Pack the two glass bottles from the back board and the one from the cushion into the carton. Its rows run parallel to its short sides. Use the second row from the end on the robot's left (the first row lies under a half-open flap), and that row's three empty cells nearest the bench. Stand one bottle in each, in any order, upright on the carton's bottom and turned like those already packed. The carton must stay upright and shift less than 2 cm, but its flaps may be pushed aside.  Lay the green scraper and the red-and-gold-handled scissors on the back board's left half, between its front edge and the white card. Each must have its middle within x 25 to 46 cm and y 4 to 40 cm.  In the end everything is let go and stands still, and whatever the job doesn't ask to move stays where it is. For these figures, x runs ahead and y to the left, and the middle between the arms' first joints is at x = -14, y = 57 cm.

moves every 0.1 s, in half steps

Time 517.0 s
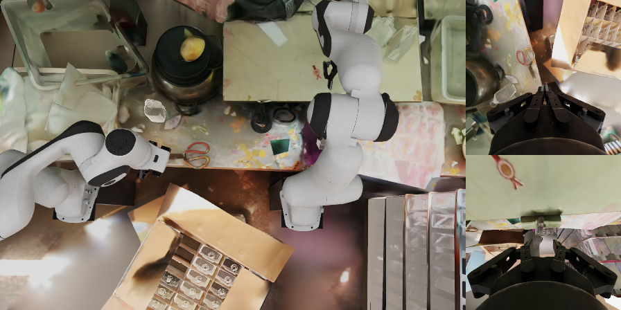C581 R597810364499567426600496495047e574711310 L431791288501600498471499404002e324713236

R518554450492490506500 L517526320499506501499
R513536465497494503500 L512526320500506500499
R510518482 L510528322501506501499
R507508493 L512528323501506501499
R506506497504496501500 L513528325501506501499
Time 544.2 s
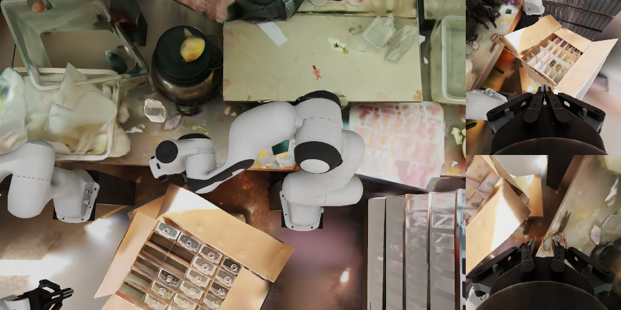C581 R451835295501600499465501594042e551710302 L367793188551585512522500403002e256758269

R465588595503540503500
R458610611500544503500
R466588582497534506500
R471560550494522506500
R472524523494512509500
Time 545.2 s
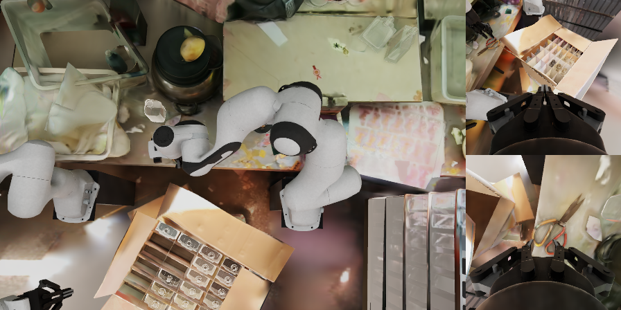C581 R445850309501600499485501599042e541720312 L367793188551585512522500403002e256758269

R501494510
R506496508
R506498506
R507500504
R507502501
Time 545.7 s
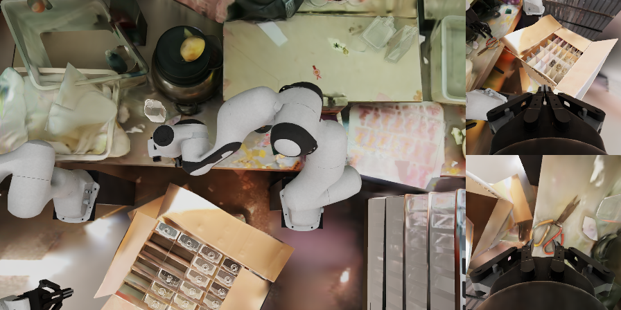C581 R445849311500600500486500599042e541719312 L367793188551585512522500403002e256758269

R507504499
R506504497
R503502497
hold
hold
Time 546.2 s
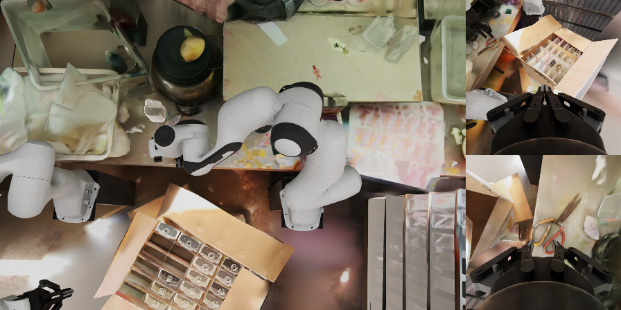C581 R446850310500600500486500599042e541719312 L367793188551585511522500403002e256758269

hold
R492502506500508500500
R483508511500516500500
R476512519500522500500
R468514521500524500500
R459516519499526501500
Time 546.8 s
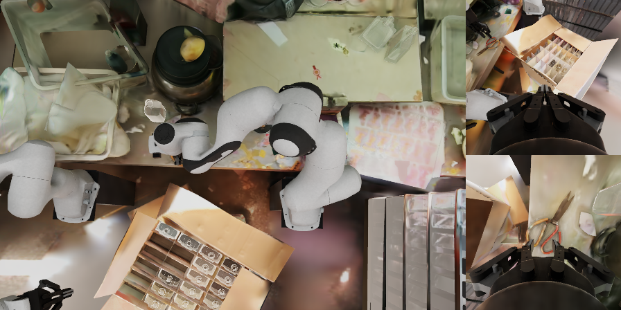C581 R445850314500600501495499600042e540719312 L367793188551585511522500403002e256758269

R455520517497526500500
R452524514497528500500
R452528514494528500500
R445534521496536499500
R438538529496542499500
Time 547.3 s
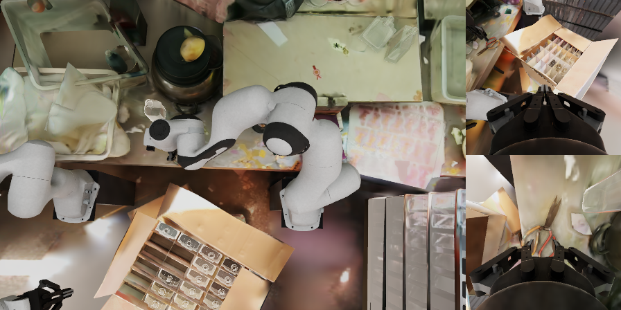C581 R439852318499600502514498599042e537722313 L367793188551585511522500403002e256758269

R432540534494546497500
R435542531494544497500
R445540524494538494500
R459544516494528494500
R469544509496520493500
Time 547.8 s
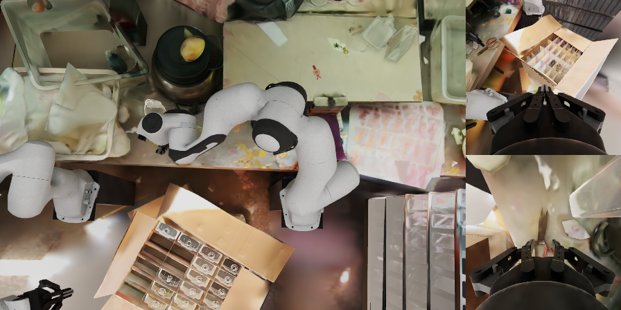C581 R431856324497600501536500593042e531728316 L367793188551585511522500403002e256758269

R477540503496514493500
R483538500496508493500
R487536499499504493500
R489534497499502493500
R489534497499502493500
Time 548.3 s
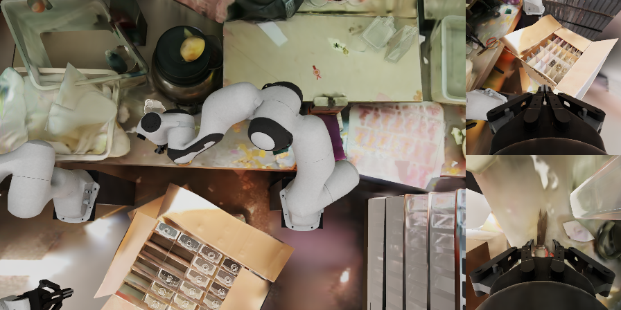C581 R430860324498600501539500592042e529731317 L367793188551585511522500403002e256758269

R489532497497502494500
R489530497499502496500
R489530497
R489526497
R486524497
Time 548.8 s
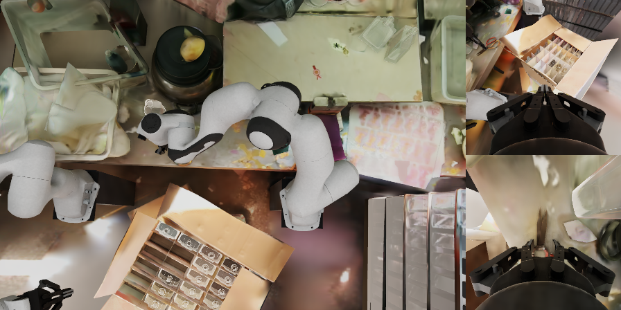C581 R430862324498600501539500592042e528733318 L367793188551585511522500403002e256758269

R486520497
R486520497
R486518497
R486518497
R489518497
R493514499
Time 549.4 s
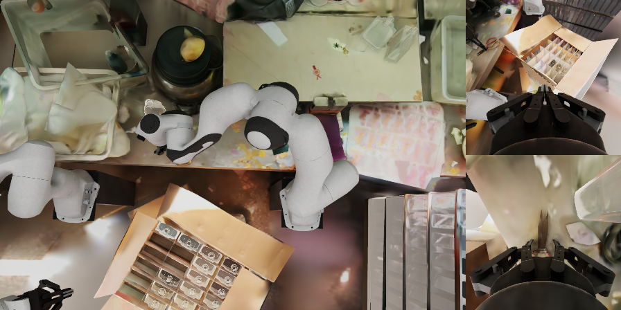C581 R429864324498600500540501592042e526734318 L367793188551585511522500403002e256758269

R497508500
hold
R503496503
R504496501
R504496499
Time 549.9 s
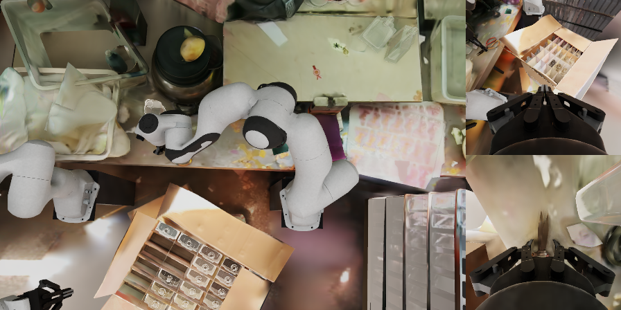C581 R428865324499600500540500592042e526736319 L367793188551585511522500403002e256758269

R504496499
R503496497
R501496499
R501496499
R501496499
R501496499
R501496499500500500460
R503496500500500500460
R503496500500500500461
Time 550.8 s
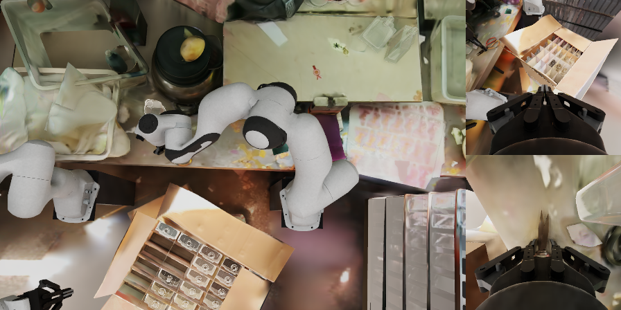C581 R428865324499600500540500592026e526736319 L367793188551585511522500403002e256758269

R503498500500500500469
R506500500499500499478
R504500501499500499481
R504500501499500499481
R503500500500500500481
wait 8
R503480500
R501460499
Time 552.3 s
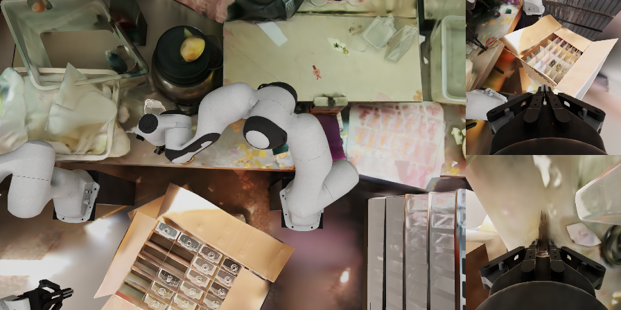C581 R429864324500600500540500592019e526735319 L367793188551585511522500403002e256758269

R501440499
R500426497
R501440499
R503460497
R503482497
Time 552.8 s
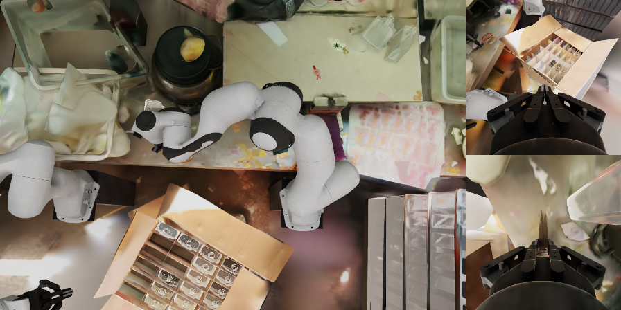C581 R428855325499600501541499591019e529731317 L367793188551585511522500403002e256758269

R503494494
R500498494
R499496496
R496496496
R496496499
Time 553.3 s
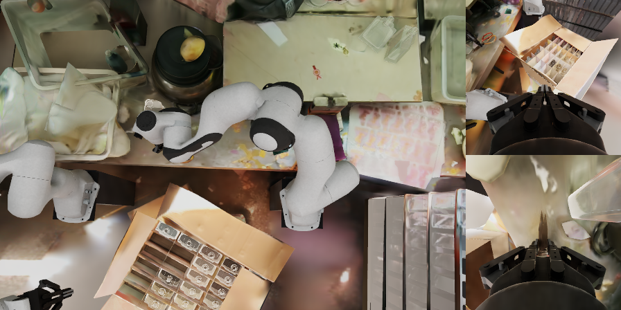C581 R429855324500600500540500592019e530730317 L367793188551585511522500403002e256758269

R496496499
R496496501
R497496503
R497498503
hold
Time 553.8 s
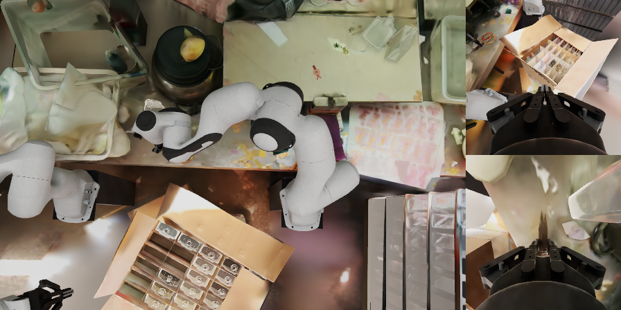C581 R429854324500600500540500592019e530729316 L367793188551585512522500403002e256758269

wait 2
R509448506500502500490
R518396513500504500490
R534350522
R551324531506506500490
R584332538507506499490
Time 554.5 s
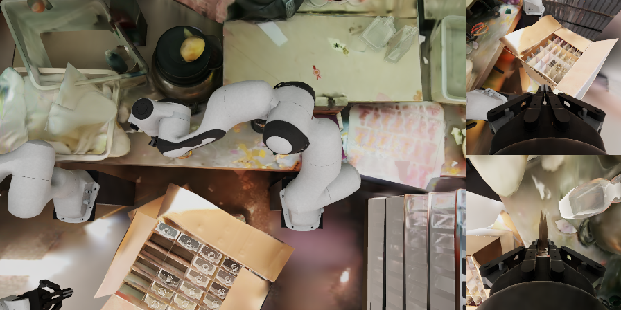C581 R431834327499600497542503591019e538721311 L367793188551585511522500403002e256758269

R613352539508506497490
R650396545510506496490
R674430551510506496490
R693466556513506496490
R701488561516506496490
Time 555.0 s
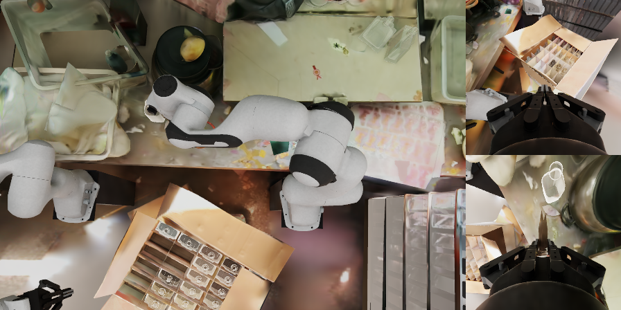C581 R454814333498600493544507589019e553706289 L367793188551585511522500403002e256758269

R703496565518508496490
R700496571523508497490e515490306
R693490578523508497490e522500347
R684486578520508500490
R665490593516506501490
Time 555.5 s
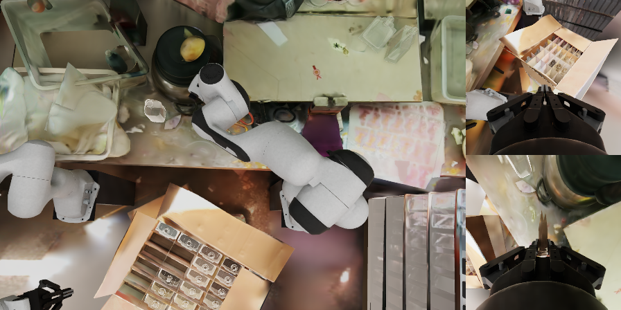C581 R489813346502600498548501588019e555703263 L367793188551585511522500403002e256758269

R649494605513506504490
R622500630510506504490
R603506649508506503490
R580514669507504501490
R559518682506502503490
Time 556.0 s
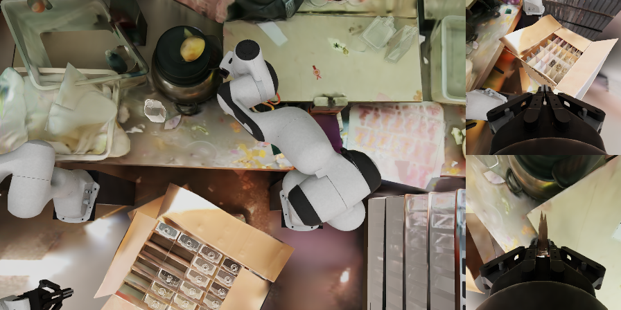C581 R512811368502600503552497586019e558702267 L367793188551585511522500403002e256758269

R541524686504502504490
R533528688503502506490
R519554651501504507490
R506576616501504504490
R493592572501504504490
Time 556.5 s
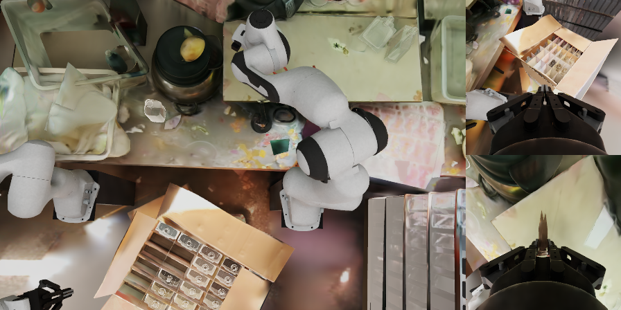C581 R521817392501600502551497586019e564704291 L367793188551585512522500403002e256758269

R485594544
R483576528506504503490
R487558524507504501490
R490536521507504501490
R494522520508504500490
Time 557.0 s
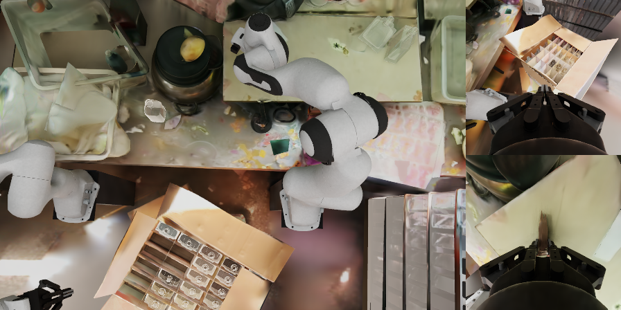C581 R519828395500600501551499586019e566707302 L367793188551585512522500403002e256758269

R494514520508504500490
R496512518507504499490
R496512518507504499490
R496512518507504499490
R496510516506502500490
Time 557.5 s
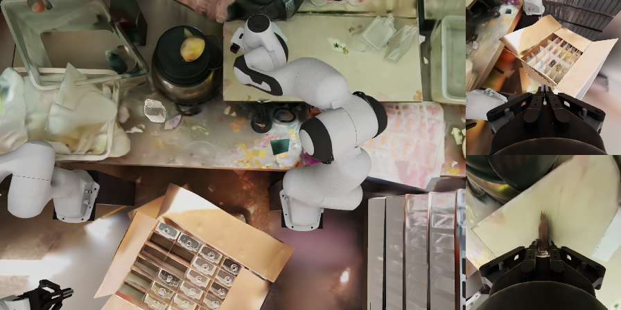C581 R519829396501600503552497585019e566708302 L367793188551585512522500403002e256758269

R496510510
R497506506
R499502504
hold
R500496503
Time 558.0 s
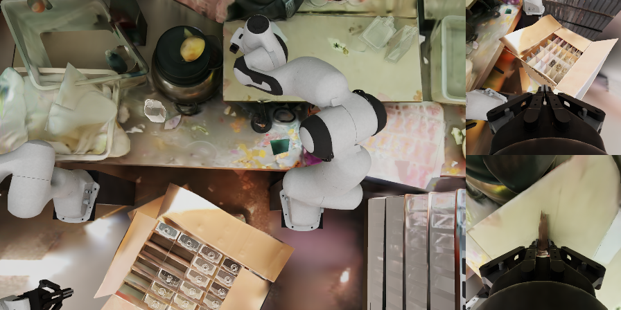C581 R519830397500600504553496585019e567708304 L367793188551585512522500403002e256758269

R500496500
hold
hold
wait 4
R501498499500500500519
R501498499500500500519
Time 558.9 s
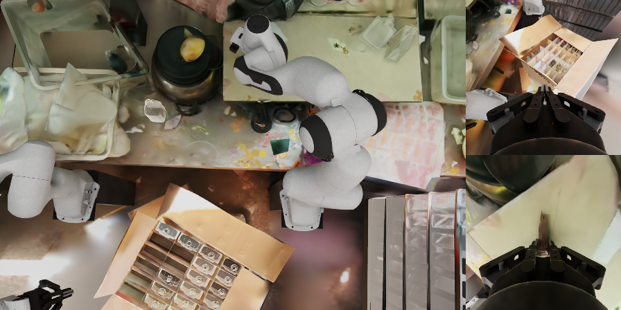C581 R519830397500600504553496585023e566708304 L367793188551585512522500403002e256758269

R501498499500500500519
R501498499500500500512
hold
hold
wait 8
R501460496
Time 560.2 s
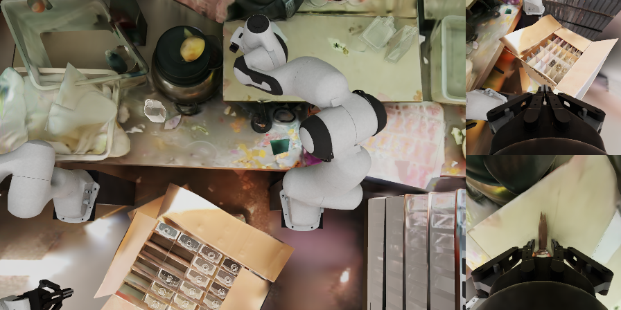C581 R519829397500600505553496585038e566708303 L367793188551585512522500403002e256758269

R503418497
R511378500497508500500
R520350503499514499500
R540338508497534497510
R555336510494552497510
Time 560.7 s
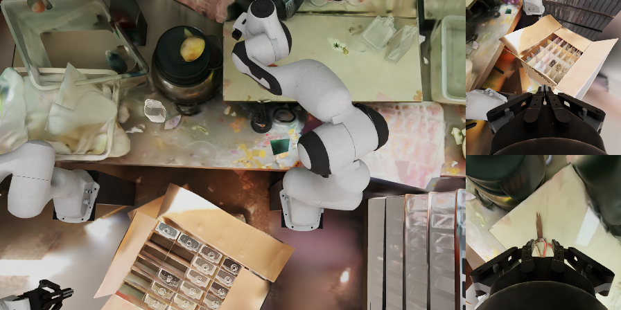C581 R522807398501600504562496579045e565704293 L367793188551585512522500403002e256758269

R574346514492566497516
R586358521490576499509
R606384526489578500510
R622406531489578503500
R640440535489576506500
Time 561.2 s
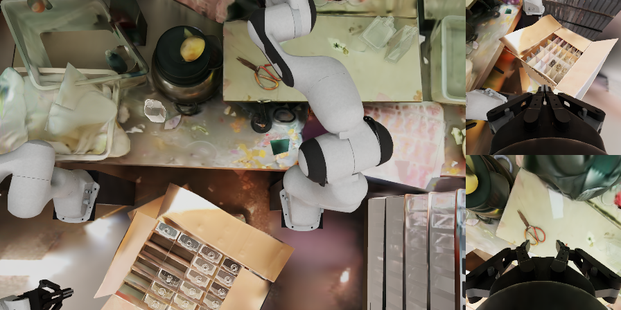C581 R542782402504600499590496544060e565703287 L367793188551585512522500403002e256758269

R650464536487574507500
R656482536487572507500
R654492540489570509500
R653496544489568509500
R652496546489568509500
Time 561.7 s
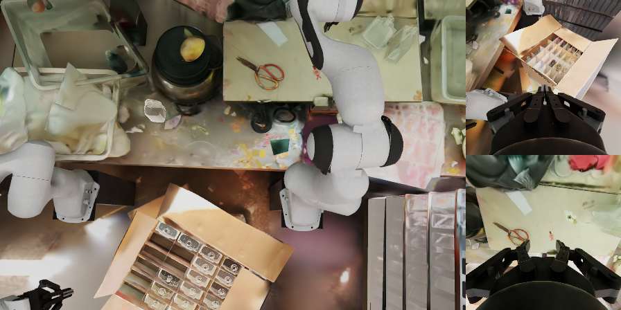C581 R573777407501600494600499501060e572704291 L367793188551585512522500403002e256758269

R653494547489568509500
R656492550489568509500
R657492552489568509500
R659492553489568509500
R660496554489568509500
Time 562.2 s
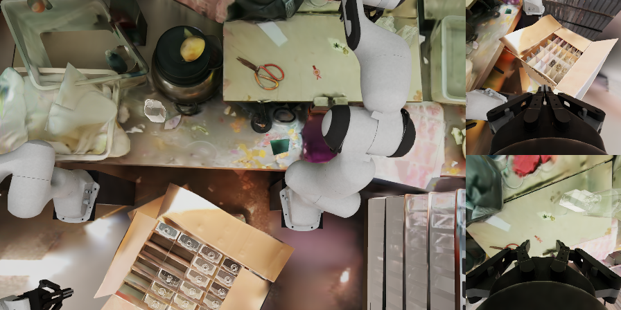C581 R604774412494599491592502460060e582708301 L367793188551585512522500403002e256758269

R661500556489568506500
R652508554490554507500
R639516553492540506500
R629524552493524504500
R622530550494514503500
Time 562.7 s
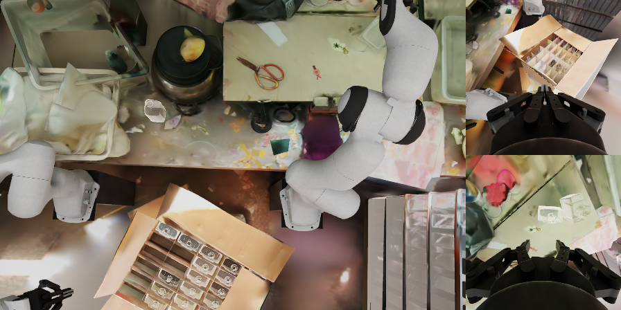C581 R631774418488599490577503436060e594717313 L367793188551585512522500403002e256758269

R586526541494508500500
R554522531
R526514523
R511506514
R507504510
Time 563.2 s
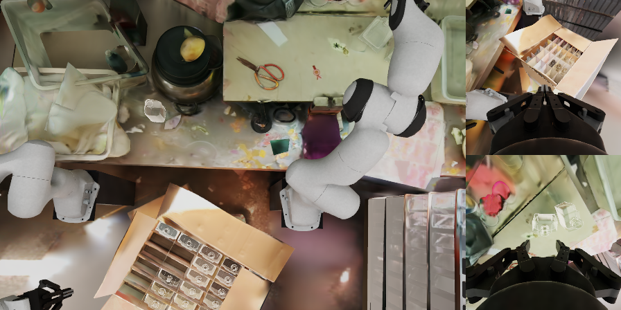C581 R639777421486599490575503434060e600725320 L367793188551585512522500403002e256758269

R507504507
R507508507
R506508506
R504508504
R501502501
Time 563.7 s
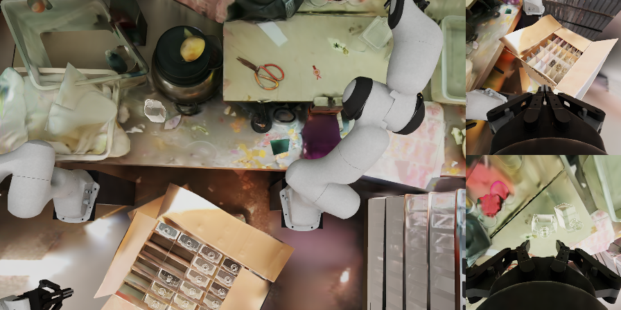C581 R640778423487599488575502434060e601727322 L367793188551585512522500403002e256758269

hold
R499496499
R497496497
R497498497
R499500496
R499500496
R499500496
R499500496
R499500496
R503522494500504500500
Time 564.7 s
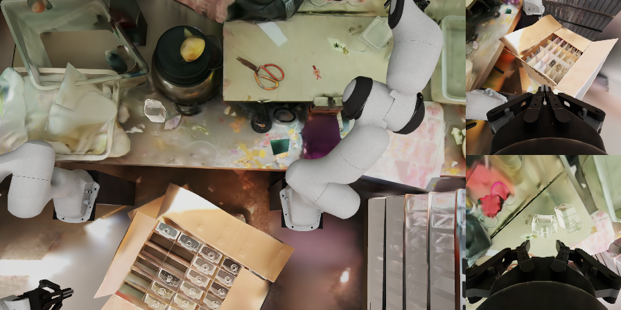C581 R640778423487599488575502434060e601727323 L367793188551585512522500403002e256758269

R507542496501506501500
R507558496503506500491
R508566500503504500491
R506562500504502501489
R503552500
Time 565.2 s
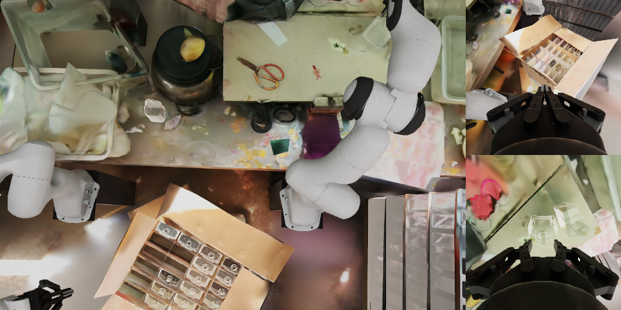C581 R641788422487598487574501433048e601727322 L367793188551585512522500403002e256758269

R501542501506502500500
R501534501506502500500
R500520500506502500500
R500510500506502500500
R501502501507502499460
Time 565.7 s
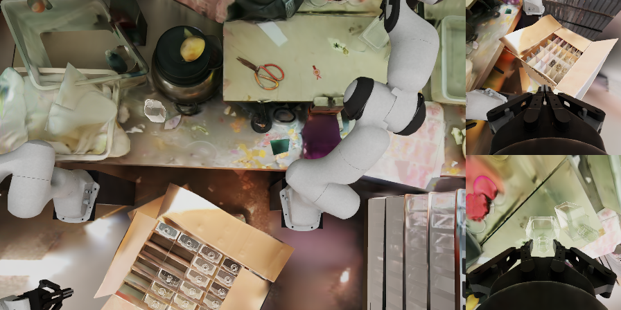C581 R641793422487598486574500433045e601727322 L367793188551585512522500403002e256758269

R503498503507502499460
R503500503506502500460
R501500501504502501466
R500502500504500501473
R499502501504500501474
